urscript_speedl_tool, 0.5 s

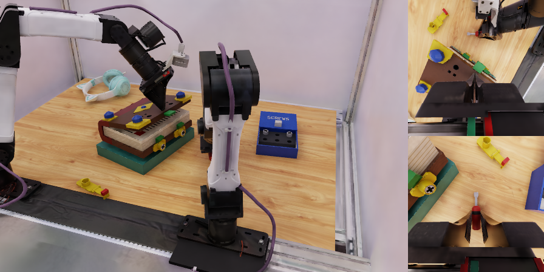R 22 592 901, -4 61 79, 100 0 5, 21. L -117 454 922, 60 80 -1, 3 -4 -100, 0. Camera 623, 0 52 86, 100 0 0

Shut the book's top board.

speedl(in_tool([0.000, 0.000, 0.000, 0.00, 0.00, 0.00]), a=5) # right
rq_move(255) # right
speedl(in_tool([-0.017, 0.003, 0.026, 0.00, -0.07, 0.01]), a=5) # left
rq_move(255) # left
